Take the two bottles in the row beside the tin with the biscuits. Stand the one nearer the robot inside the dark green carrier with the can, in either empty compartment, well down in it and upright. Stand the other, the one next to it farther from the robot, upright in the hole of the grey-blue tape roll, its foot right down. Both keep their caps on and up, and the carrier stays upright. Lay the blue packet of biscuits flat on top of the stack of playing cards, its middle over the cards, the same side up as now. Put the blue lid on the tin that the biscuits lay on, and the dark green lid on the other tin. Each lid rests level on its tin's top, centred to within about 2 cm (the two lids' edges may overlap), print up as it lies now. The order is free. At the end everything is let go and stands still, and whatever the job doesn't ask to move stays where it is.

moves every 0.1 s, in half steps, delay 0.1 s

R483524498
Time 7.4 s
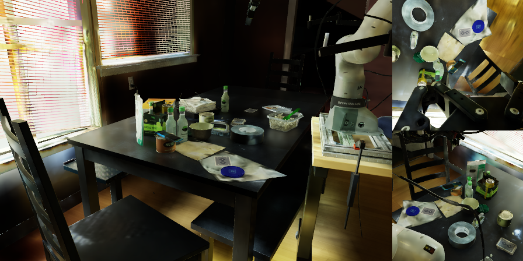C519 R550493542473594480491477403088e687438543

R465548494
R463548494
R452560491501506497500
R445566490500510496500
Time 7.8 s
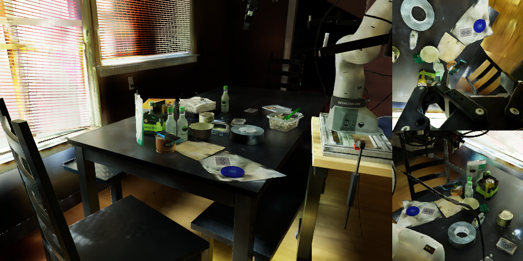C519 R547498541474595481491477403088e684437544

R437572488502516495500
R446560492502514495500
R443564494502516495500
R441564499503518494500
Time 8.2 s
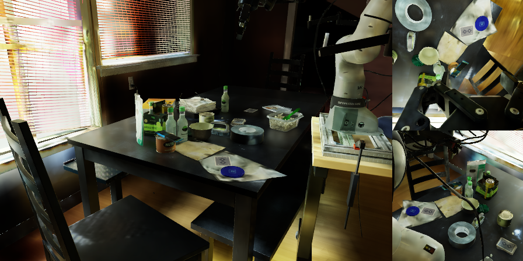C519 R540508539476595482485478404088e676435544

R435570500503520494500
R445558502504516495500
R440560502503518494500
R437560504505518493500
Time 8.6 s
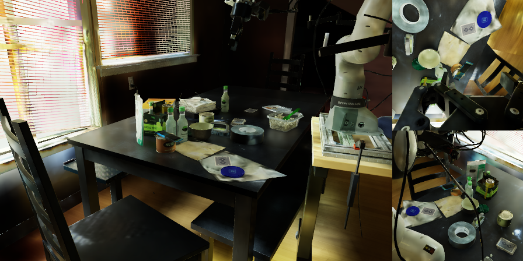C519 R534518538478596484477479405088e667434544

R429566503505520493500
R436554502503516494500
R435558500503516494500
R430562501503518494500
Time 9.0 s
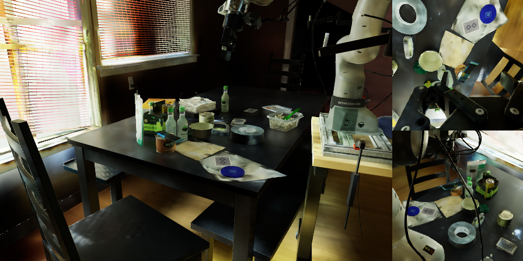C519 R527528537480597487469481407088e656434545

R426568501503520494500
R435556500504516495500
R434560499503516494500
R432562500503518494500
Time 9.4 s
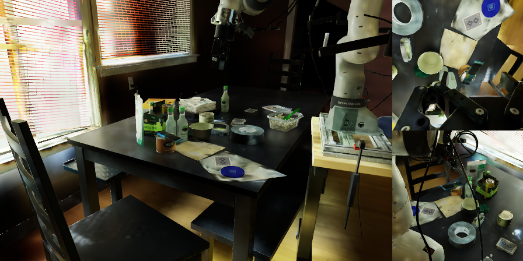C519 R520538536483598490462484409088e645435547

R427568498503520494500
R434558499502516495500
R432562495502516495500
R429564494502518495500
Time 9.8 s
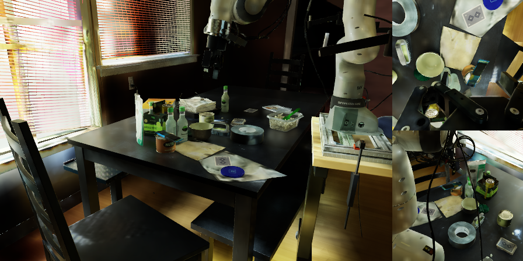C519 R514547536486599492454487412088e633438548

R423570491502520495500
R434558490503516496500
R432562491503516496500
R428566492504516495500
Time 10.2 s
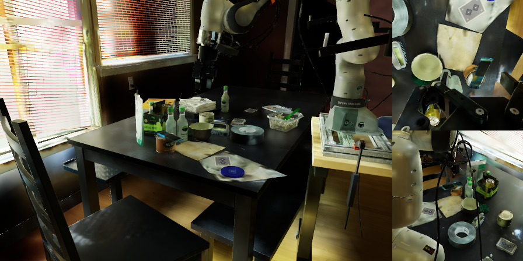C519 R506557535489599494447489416088e622443550

R423572495503518494500
R433560497504516495500
R433564497503516494500
R431568498503518494500
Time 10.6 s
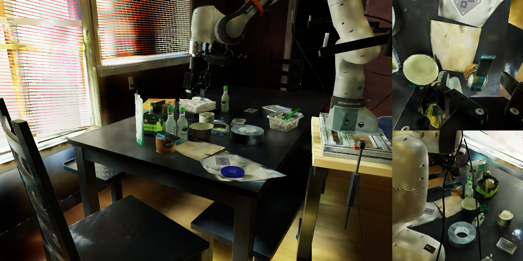C519 R499567534491600495441491420088e612450550

R427572495505520493500
R438560499505516493500
R437564497507516492500
R436566498506518490500
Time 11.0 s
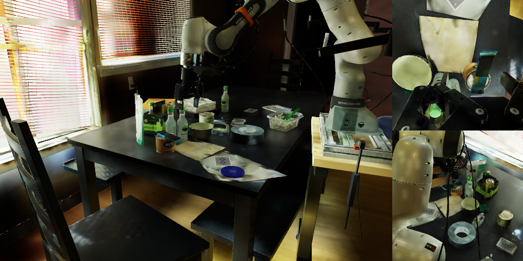C519 R491577532493600496435493424088e602458549

R431568498506518490500
R438560499505516493500
R442556501505514493500
R449548502506510495500
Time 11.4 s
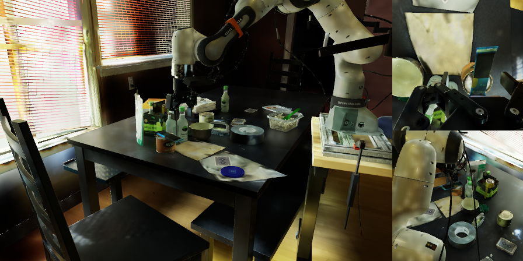C519 R485586531497600497430496429088e594468547

R454540502506508495500
R458532502505508497500
R464526501505508497500
R470520502505506497500
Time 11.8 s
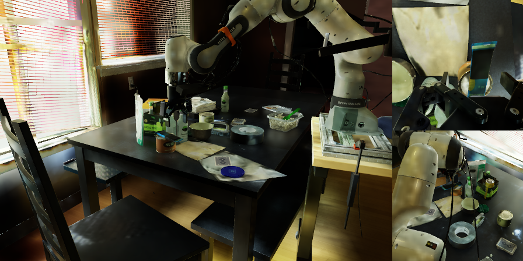C519 R480593531498600498427497432088e589476546

R475516504505506497500
R476514506505504497500
R478514505505504497500
R480514504505504497500
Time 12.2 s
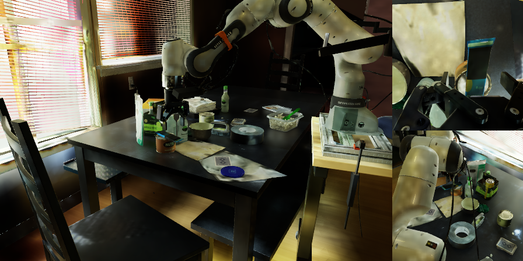C519 R477596530499600498426498433088e586481545

R482510505505504497500
R487506505505504497500
R489502506505504497500
R492498506505504497500
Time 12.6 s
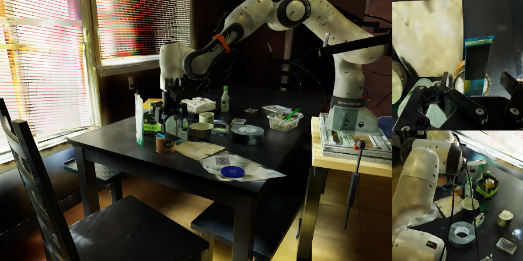C519 R475598530499600498426498433088e585484545

R492496506
R494496505
R494498505
R496500502
